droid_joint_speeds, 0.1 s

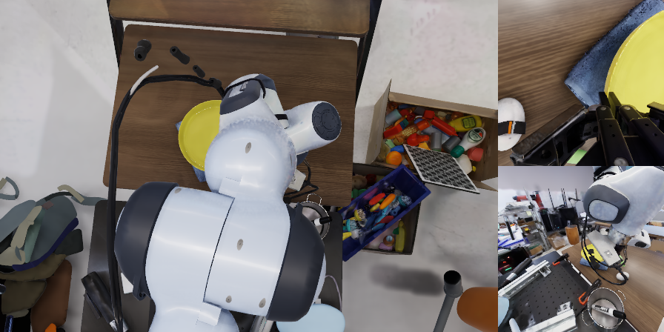R joints -10 27 -2 -133 53 148 -50, 482 -47 64, 6 41 -91, 16 90 41, 4. Camera 209 -75 1169, 20 3 -98, 8 -100 -1

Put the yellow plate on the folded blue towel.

[0.00, 0.07, 0.01, 0.04, 0.06, 0.03, -0.05, 1.00]
